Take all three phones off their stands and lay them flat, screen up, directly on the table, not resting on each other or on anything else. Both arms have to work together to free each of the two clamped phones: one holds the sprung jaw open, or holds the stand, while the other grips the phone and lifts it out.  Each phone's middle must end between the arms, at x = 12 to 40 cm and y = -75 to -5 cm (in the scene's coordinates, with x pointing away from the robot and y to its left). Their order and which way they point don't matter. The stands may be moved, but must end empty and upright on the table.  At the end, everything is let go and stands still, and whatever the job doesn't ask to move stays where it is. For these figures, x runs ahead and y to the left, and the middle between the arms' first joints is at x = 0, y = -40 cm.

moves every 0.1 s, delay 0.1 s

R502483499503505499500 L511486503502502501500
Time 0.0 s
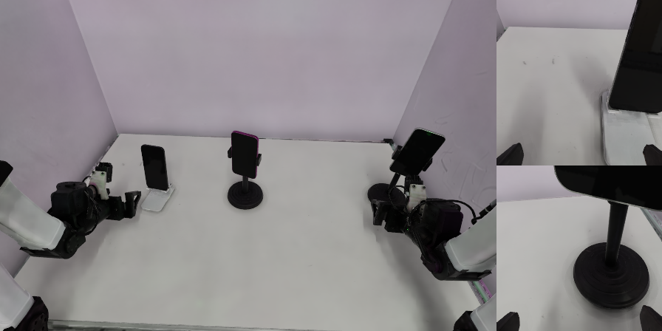C540 R597643381497538593599510499095 L409643390515536592599496485095

R503465499506511499500 L523472506504503501500
R505446499510517498500 L534455510506505501500
R509435499513521499500 L538440515510505501500
R515437499512525499500 L535440516509503501500
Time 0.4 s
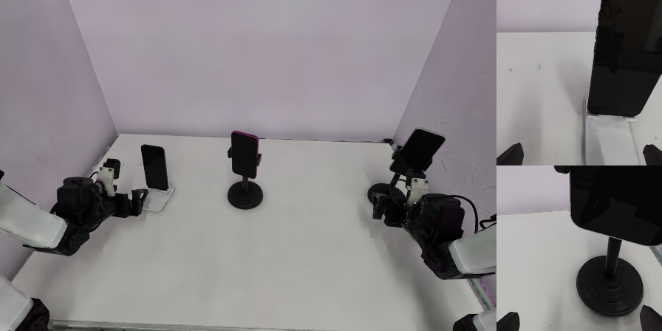C540 R596633380503531595599509494095 L417637391520534592598498479095

R518440500510527499500 L531449512506502502500
R518443501509526499500 L519471507
R517448500509524499500 L507484504
R517457499507521500500 L498494502
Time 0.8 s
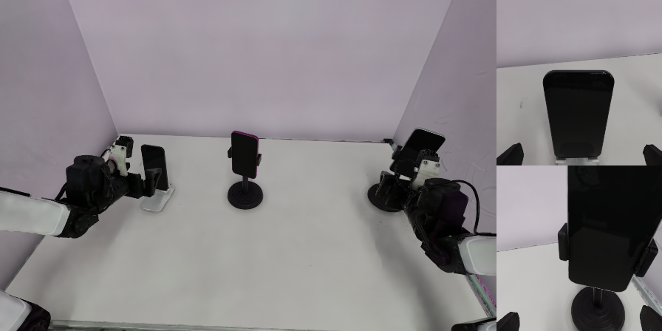C540 R597615380521519596597508477095 L428623394525528593596501474095

R515469498505517500500 L497494502
R513471498505514500500 L498490503502498500500
R510471498506512501500 L498488504503498499500
R507469499507510501500 L499487504504499499500
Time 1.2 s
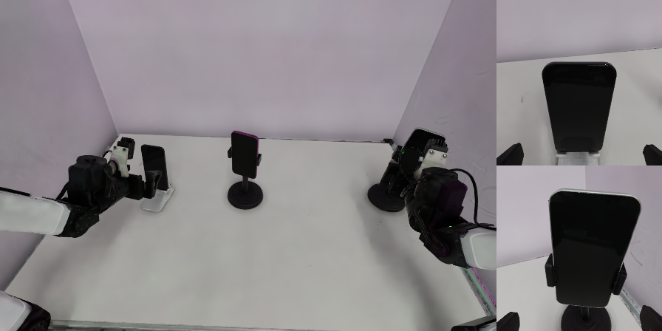C540 R599609380534516593593507465095 L427624394524531592597501475095

R506469500507509501500 L499488503504499499500
R506472500506508501500 L500491502
R505474500506507501500 L501494501
R504474500506506501500 L501496501
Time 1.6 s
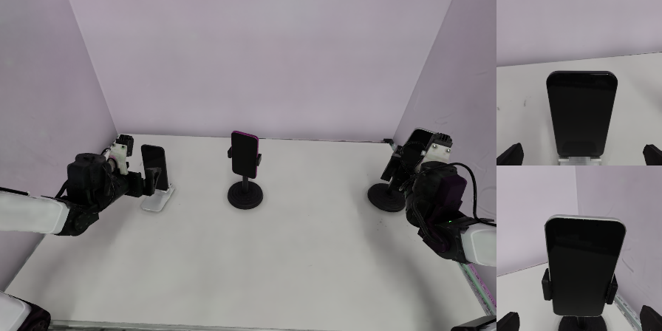C540 R601604380540513591591508459095 L427622394522529593597502476095

R504474500506506501500 L501497501
R504474500505506501500 L500497501
R503477500505505501500 L500498501
R503481500504504501500
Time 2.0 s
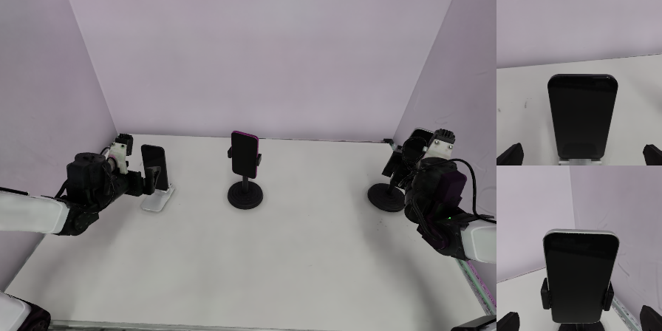C540 R601601380544511589589509455095 L427621394522528593597502476095

R502484499504503501500
R502485500503502501500
R501485500504502501500
R501485500504502501500
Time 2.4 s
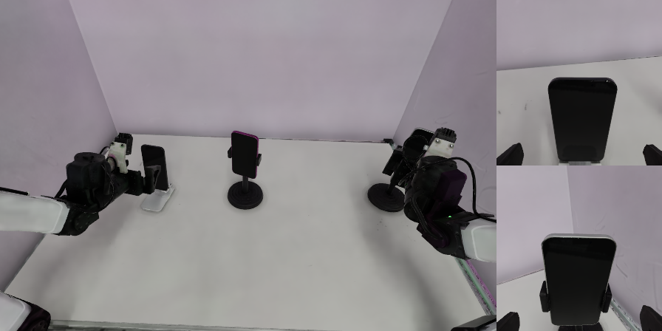C540 R601601380545511589588509454095 L427621395522527594597502476095

R501486500504501501500
R501489500
R501494500 L500502499
L500502499
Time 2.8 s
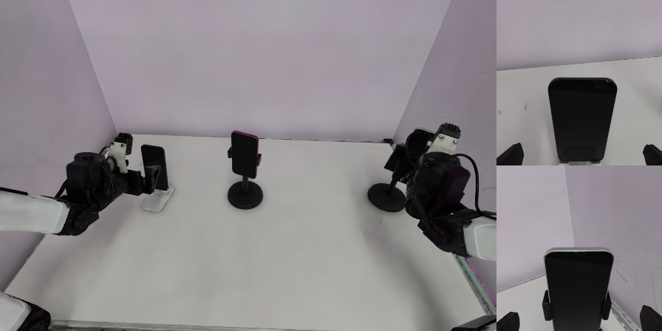C540 R601597380546508589588511454095 L427621395522527594597502476095

hold
R500502501
R500502501
R500502501
R499502501
R499502501
R499502501
R499502501
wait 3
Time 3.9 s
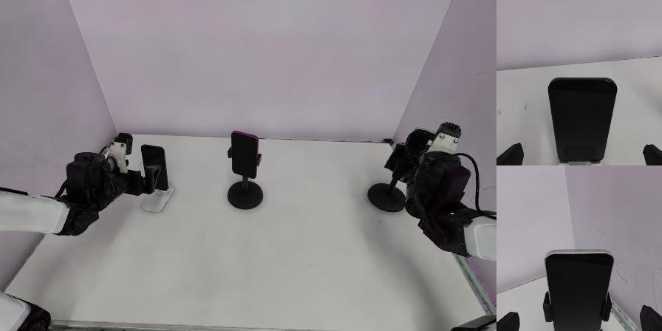C540 R601597380546508589588511454095 L427621395522527594597502476095

hold
hold
R505500509502499500500 L502504511501500499500
R511500519504498499500 L505506522503500499500
R515500528505497499500 L508507533505500498500
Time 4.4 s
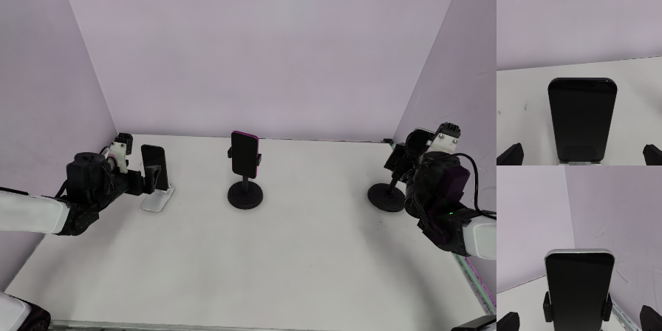C540 R602598381546508589588511454095 L427622395522527594597502476095

R517495533507496499500 L509503540508499498500
R511488530509495499500 L508493536510499497500
R507484526509495500500 L506488532511499497500
R502485516508496499500 L504486521509500497500
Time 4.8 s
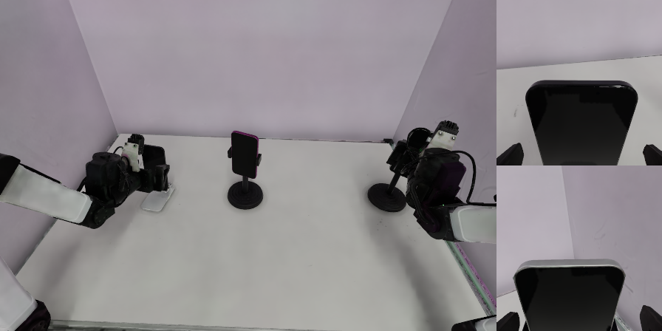C540 R608601390546506589588512454095 L430627405523526594597502476095

R500486508506497499500 L502487513507500498500
R500489503504498499500 L500490508505500499500
R501491501503498499500 L499492506504499499500
R501493501 L499493506503499499500
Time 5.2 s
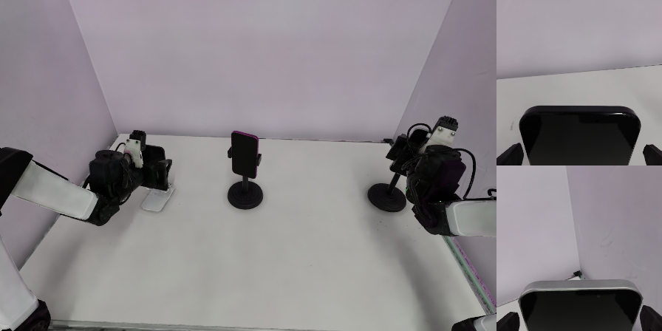C540 R608599392543503590589513457095 L431626408523521595597501476095

R502493501 L499495506
R502494500502500500460 L499497505501499500460
R501495500501500500460 L499498503501500500460
R501496500501500500460 L498500501500500500460
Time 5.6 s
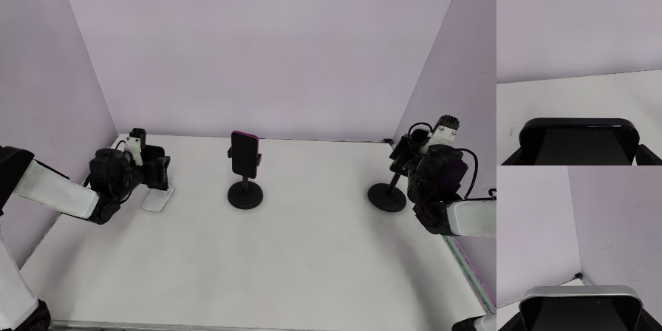C540 R608598393543502591590513458082 L431624409523519595597501476081

R500496500501500500460 L499501500500500500460
R500496500501500500460 L499501500500500500460
R500497500501500500460 L499500500500500500460
R500493500 L499491502
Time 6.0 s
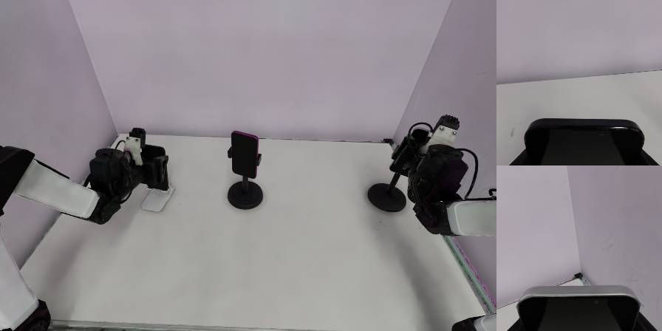C540 R608598393543502590590513458071 L431624409522519596597501477072

R500491500 L500483503
R500488500 L500474504
R500487499 L500468502
R500485498 L500464501
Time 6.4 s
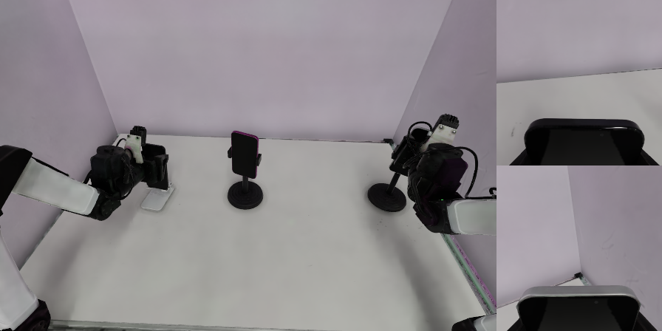C540 R608598393542502590590513458071 L431624410522522595597501477072

R500485498 L501463501504500499490
R501485498 L501466498504500499490
R501485498503501501490 L501471496503500499490
R501484497504501501490 L500471494503500499490
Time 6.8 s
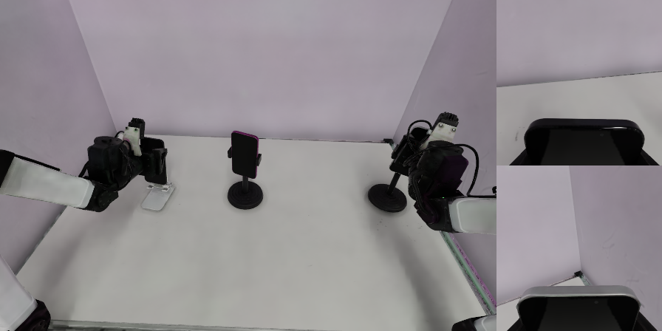C540 R608597393542504591590512458071 L430619410522523595597502477072

R501484497504501501490 L500469494505500499490
R501483497504501501490 L501467495505501498490
R501483497505501501490 L501467495506501498490
R501483497505501501490 L501470496505501498490
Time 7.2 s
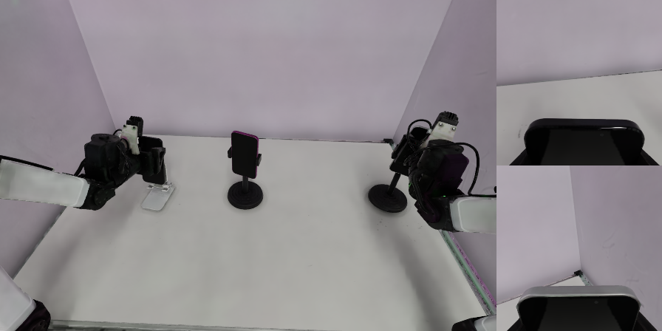C540 R608597393542505591590511458071 L430617409522524595597502477072

R501483497505501501490 L501472497506501498490
R501483497505501501490 L502475498506501498490
R501484498505501501490 L502476499506501498490
R501484499506501501490 L502476499506501498490
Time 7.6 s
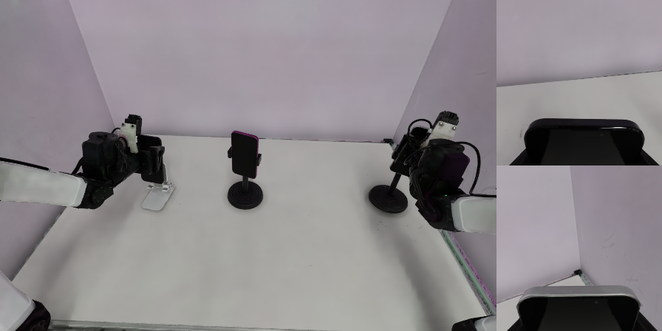C540 R608597393542506591590511458071 L430616409521524595597502478072

R501485499506501501490 L502476499506501498490
R501485499506501501490 L502477499505501498490
R501485499506501501490 L502482499504500499490
R501485500506500501490 L502490500
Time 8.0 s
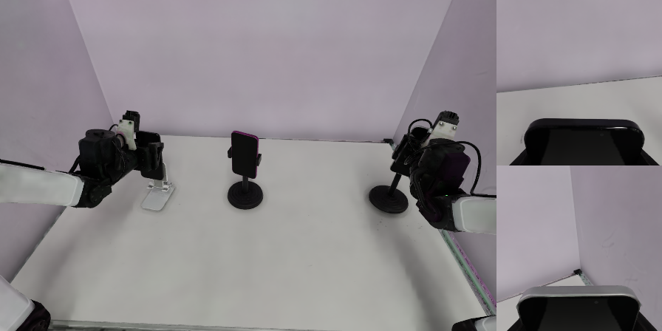C540 R608597393542506591590511458071 L430611408522520595597501477072

R500485500506500501490
R500486500506500501490 L501506500
R500488500505500501490 L501506500
R500491499504500501490 L501505500
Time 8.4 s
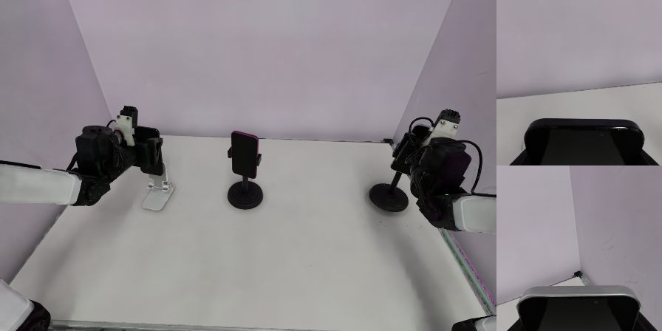C540 R608595393542504591590511458071 L430608408522518596597501477072

R500494500503500500490 L501505500
R500496500 L501504500
L500504500
L499504500
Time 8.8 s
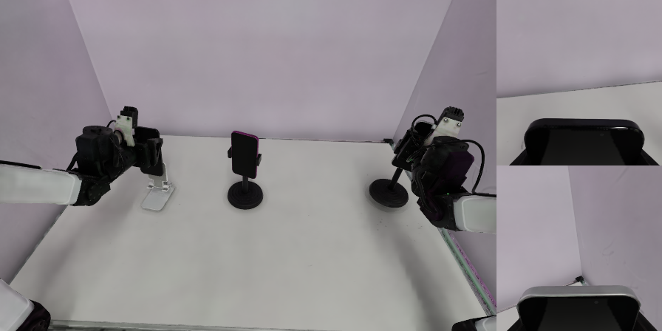C540 R608593393542501591590513458071 L430609408522519596597501477072

R500502500 L500504500
R500503500 L500503500
R500503500 L500503500
R500503500 L500503500
R500503500 L500503500
R500503500 L500503500
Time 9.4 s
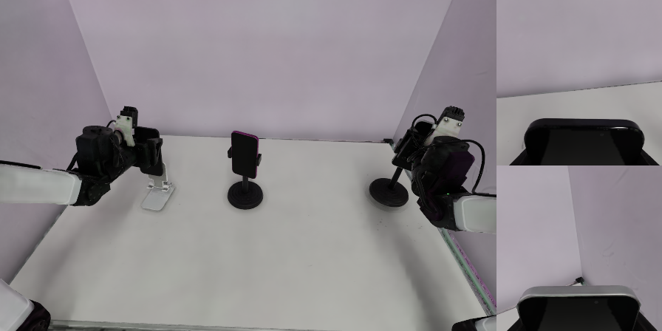C540 R608593393542501591590513458071 L430609408522519596597501478072

R500503500 L500502500
R500503500
R500503500
R500502500
R485502501 L502508493494501502490
R470501501499501500490 L504515485487502504490
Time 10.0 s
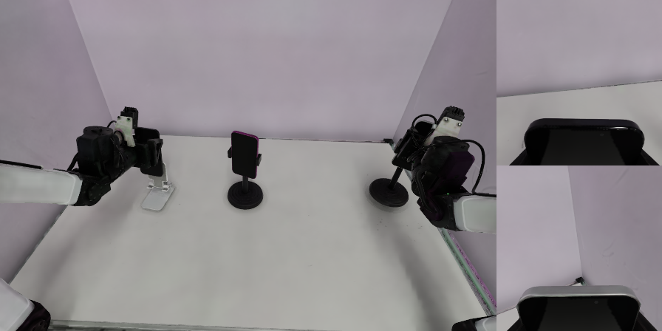C540 R608593393542501591590513458071 L430609408522519596597501478072

R469501501 L503515484487502504490
R461501503 L503513480484502505490
R462502504 L503509478483501505490
R472504503499505501490 L503506480485501504490
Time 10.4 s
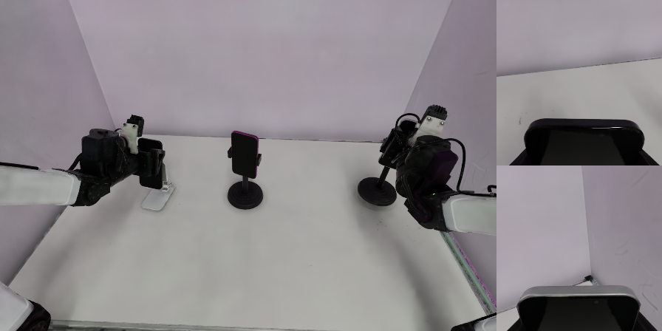C540 R597591393540500592591513460071 L431617404522535591597503475072

R468506503498505500490 L503508478483501505490
R464506503498505500490 L501512476481501505490
R470506502498505500490 L500510479483501505490
R466507502498504500490 L501512477481501505490
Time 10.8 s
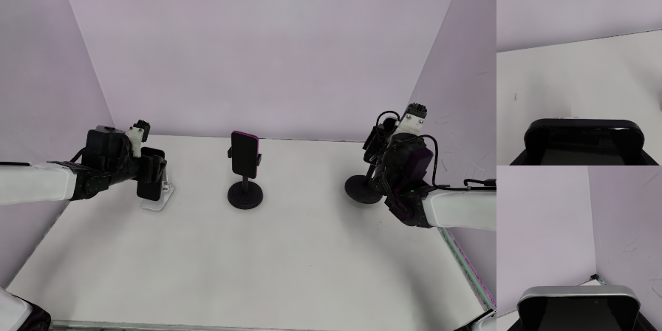C540 R586591393542499591590514458071 L433621398522551583596504473072

R464508501498504499490 L501513475480501506490
R470510502497504499490 L501510478482500505490
R464512502496503498490 L501513476481500505490
R461513502495503498490 L500518473478500506490
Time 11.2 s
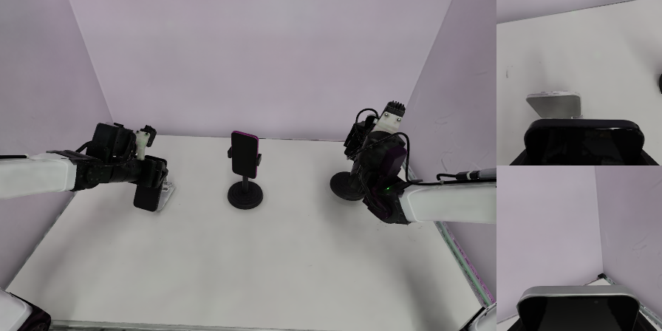C540 R576590394544498590589516457071 L434624393520565573595504470072

R467512502495503497490 L498518476480500506490
R462514502495502497490 L499522474478500507490
R460516501495502496490 L499526471475501507490
R465516501494503496490 L499523473478500506490
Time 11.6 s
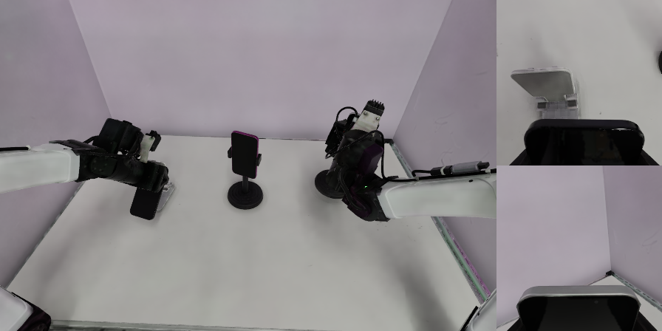C540 R565589394546497589588519456071 L435628388517577562595504468072

R461517502493502495490 L499524471476501507490
R458517501493501495490 L499525467474501507490
R465517502493501494490 L500521470477501506490
R474523502493500493490 L500524466475501506490
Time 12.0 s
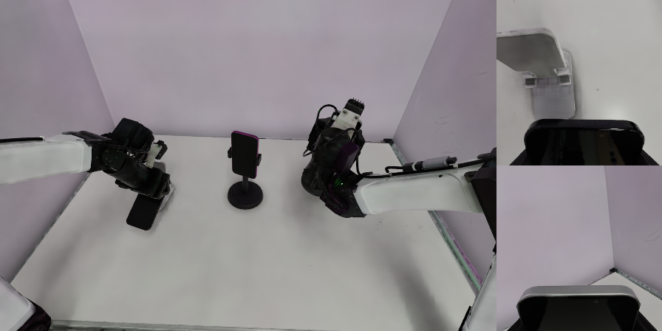C540 R555588394549497587586521453071 L436633383512588546594505467072

R487528501492500492490 L500526461472501507490
R494530502492500491490 L501528457468502508490
R495531502492500491490 L502530454466502509490
R494531503492499492490 L500535455469501508490
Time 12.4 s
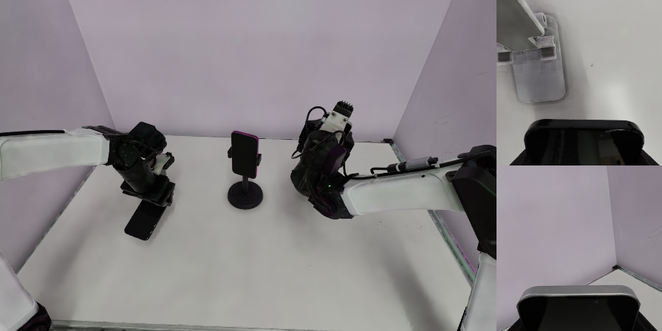C540 R551589394549497587585522452071 L438640378506596528593504464072

R494532503492498491490 L497535458474500506490
R494532503491497491490 L495532463479500505490
R494531502491497491490 L494524469483499503490
R494531502490497490490 L494522472486499503490
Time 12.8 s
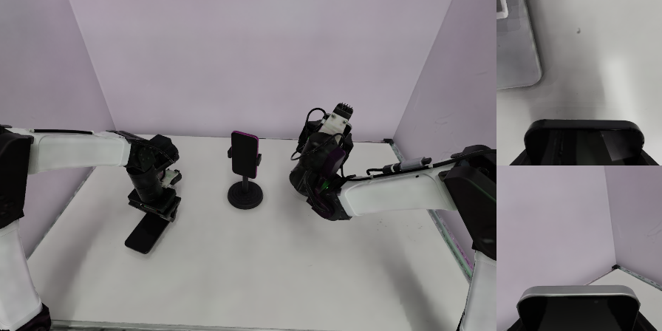C540 R551590394550497586584523452071 L439649372502599512592503462072

R494531502490497490490 L493522474487499502490
R494531502490497490490 L493522475488499502490
R494531502490497490490 L494520476489499502490
R494531502490497490490 L494518478490499502490
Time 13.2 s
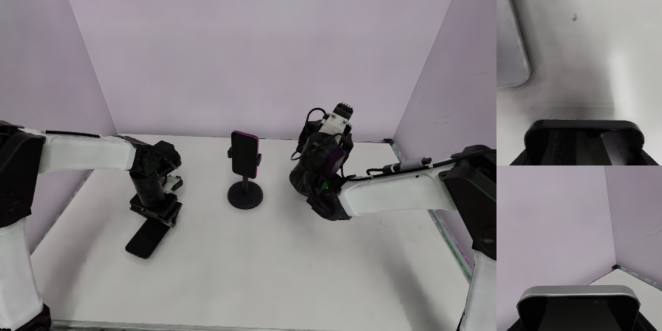C540 R551590394550497586584523452071 L439653371501600508592503462072

R494530502491497490490 L494517478490499502490
R494525502491497491490 L494518478490499502490
R494517502493497493490 L493518477490499502490
R495507502496498495490 L493515477490499502490
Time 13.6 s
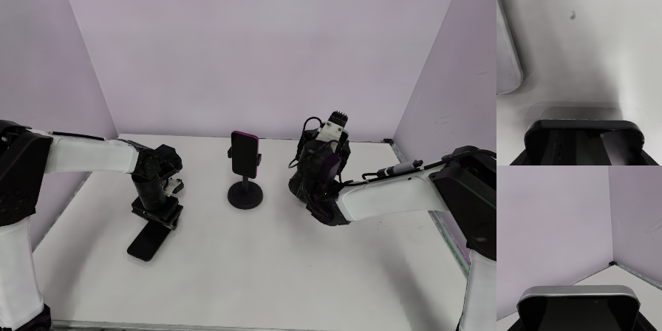C540 R551597394549499587586516451071 L439656371500600508593502462072

R497501501498499498490 L493511477490500502490
L493508478491500501490
L493508478491500502490
L493508477490500502490
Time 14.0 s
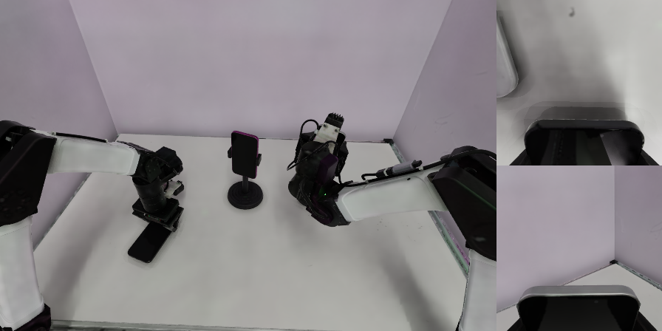C540 R550598395548500588587513453071 L439657371501600508593502462072

L493507477490500502490
L493506478491500502490
L493505481492500502490
L495503487494499502490
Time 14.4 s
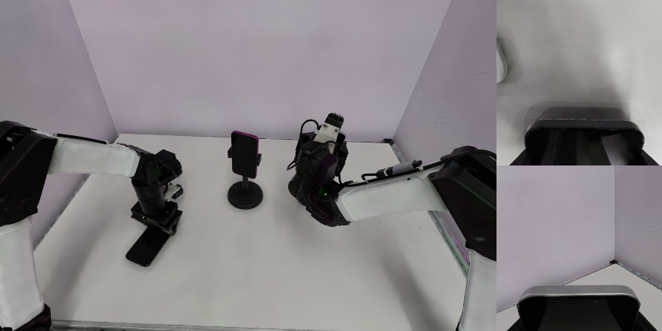C540 R550598395548500588587513453071 L438659368500600503593501462072

L498500494497500501490
hold
R502499499
R502499499 L501499502
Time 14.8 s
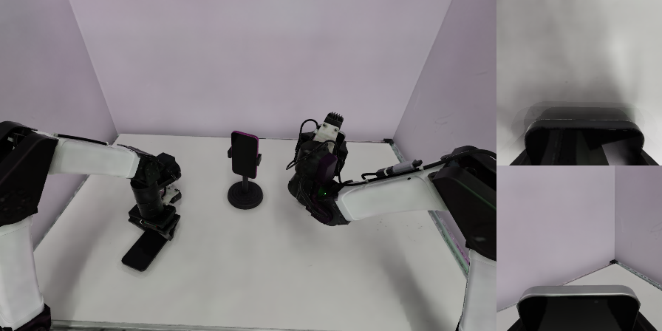C540 R549598395548500588587513453071 L437659365499600499593501462072

L501499503
L501499503
L501499503
L501499503
L501498503
L501499503
L501499502
R500499499500500500524 L501499502501500499525
R500499499500500500524 L501499502501500500525
R501499500500500500523 L500499501500500500523
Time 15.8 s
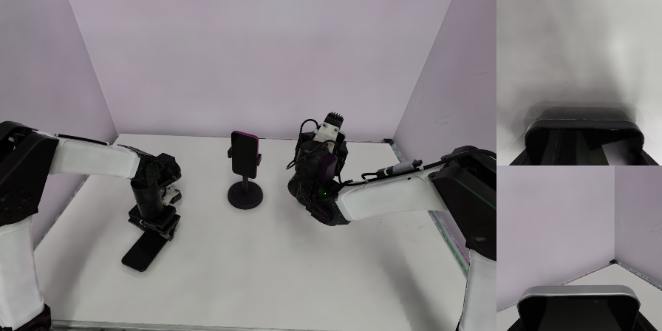C540 R550597395548500588587513453082 L437659365499600499593501462083

R501503500
R499508501
R498509501498500498500
R499509501498500498500
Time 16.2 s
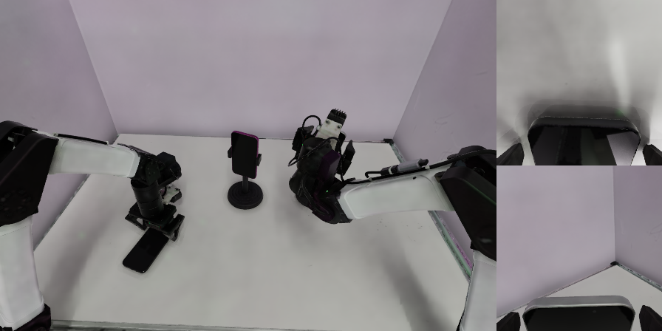C540 R550595395548499588587515453094 L438659366499600499593501462095

R493510487498499497500 L504486500504500498500
R488511474498498497500 L509472500508500497500
R484511463498497497500 L513461500512500496500
R493510466499493497500 L525458501515500494500
R507504475500490499500 L533464501517500494500
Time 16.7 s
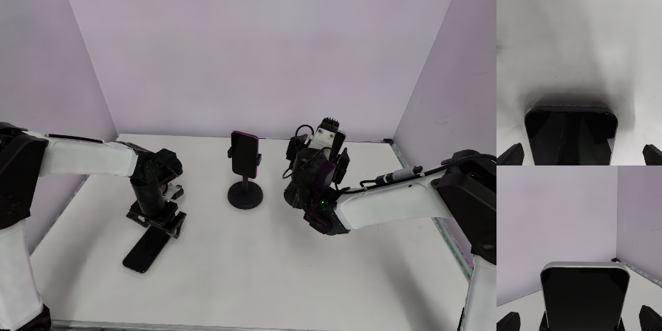C540 R544598388544500590589511456094 L441653365502600505592500461095

R517500482502487500500 L538473501517500495500
R515497489502488501500 L530482504514499496500
R511500494502486501500 L531481508516498495500
R509504497501484500500 L533477511518497494500
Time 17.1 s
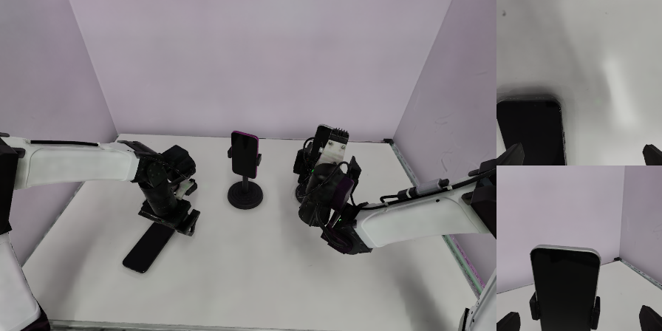C540 R548599381536500593593509464094 L452647362507599515590500457095

R511508496501482500500 L539473512521498493500
R509505496501484501500 L536473512519498493500
R506503497502483502500 L537471515520498492500
R505504497502482501500 L538468518522497492500
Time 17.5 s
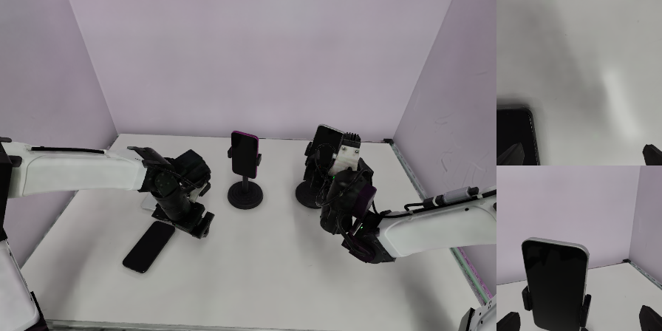C540 R552600380524500597597507476094 L462644360510596525589502455095

R507507497501481500500 L544465518524497491500
R506505497501484501500 L538468515521498491500
R503503497502483502500 L539468516521498491500
R502505498501482501500 L538469518521497491500
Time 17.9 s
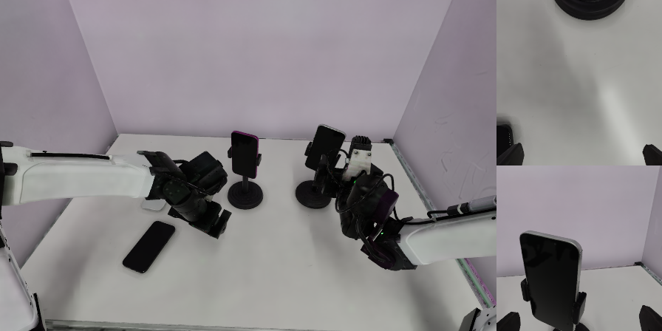C540 R555601379512500599599505488094 L473639361515592537588504453095

R505508497501480500500 L543467520523497491500
R504505497501483501500 L539472518520497491500
R501504497501482501500 L539475518519498492500
R499505498501480501500 L538475519520497492500
